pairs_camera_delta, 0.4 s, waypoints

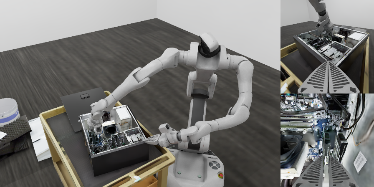R -338 267 1816, -21 48 85, -92 19 -34, 16. L 39 304 1592, -79 21 57, 40 -52 76, 0. Base. Head -53 44. Camera 1347, 0 -83 -56

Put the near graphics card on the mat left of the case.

R: position x=+1 y=-2 z=-4 rotation rx=-1.0 ry=+0.4 rz=+0.2 grip=-16 | L: position x=+1 y=+2 z=+0 rotation rx=+0.1 ry=-0.2 rz=-0.4 | base forward=+0 left=+0 turn_left=+0.0
